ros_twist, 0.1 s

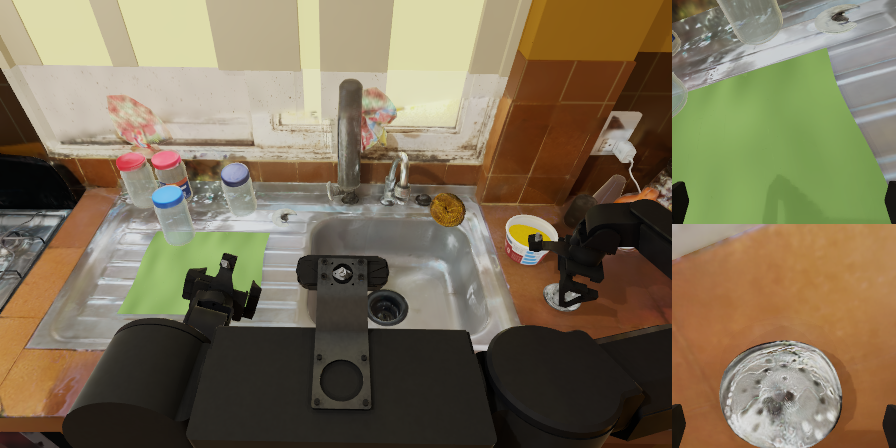R 365 -466 221, 0 5 -100, 94 -34 -1, 99. L 369 237 216, 92 3 -38, -9 -95 -29, 99. Camera -185 6 907, 72 1 -69, 1 -100 1

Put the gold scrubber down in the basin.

right_twist: {linear: {x: 0.108, y: 0.063, z: 0.108}, angular: {x: 0.13, y: -0.19, z: -0.56}}
right_gripper: {position: 0.100}
left_twist: {linear: {x: 0.000, y: 0.000, z: 0.000}, angular: {x: 0.00, y: 0.00, z: 0.00}}
left_gripper: {position: 0.099}
